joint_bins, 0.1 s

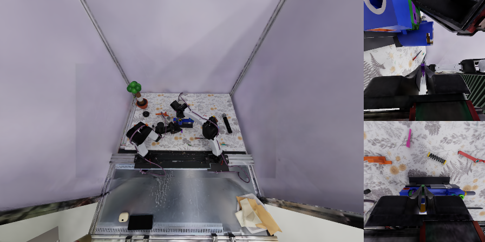R joints 45 123 110 -54 23 42, 372 10 112, 54 -1 -84, -2 -100 0, 9. L joints -32 101 21 68 34 -76, 242 11 97, 39 -90 -17, -5 -20 98, 9. Camera -175 -4 972, 50 0 -87, 1 -100 0

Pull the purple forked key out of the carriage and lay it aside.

129 128 128 128 130 128 0 128 128 128 128 128 128 0
